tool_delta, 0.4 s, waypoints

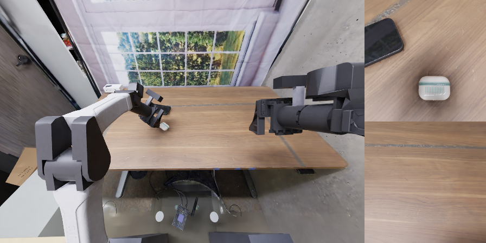R 274 307 256, -4 67 74, 100 0 6, 74. L -167 470 434, 37 81 45, 75 2 -66, 73. Camera 547, -1 72 69, 100 1 0

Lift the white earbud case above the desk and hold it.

L493509509495497500500
